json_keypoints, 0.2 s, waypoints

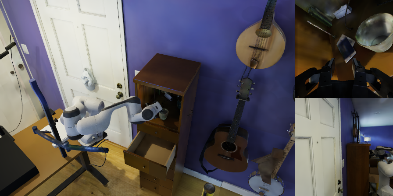R 394 287 -287, -43 67 -60, 77 -7 -63, 35. Camera 1179 -681 856, -50 59 -64, 77 64 -1
{"arm": {"points": [446.0, 206.8, -214.4, 372.6, 288.8, -269.5, 415.0, 284.9, -304.4]}}

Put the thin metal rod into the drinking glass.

{"arm": {"points": [434.0, 230.5, -207.3, 355.9, 308.7, -261.6, 401.1, 312.6, -293.0]}}
